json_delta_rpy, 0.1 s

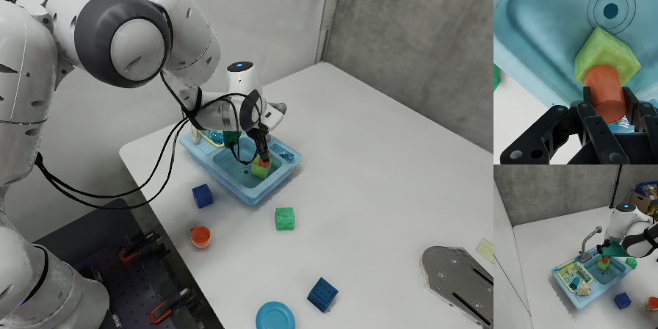R 646 128 130, 19 -12 -97, 51 86 0, 35. Camera 191 -363 828, 41 53 -75, 79 -61 0

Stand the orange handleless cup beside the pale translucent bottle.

{"arm": {"position": {"x": -0.4, "y": 0.3, "z": 6.6}, "rotation": {"roll": -0.1, "pitch": 0.1, "yaw": -0.3}, "grip": 0.00}}
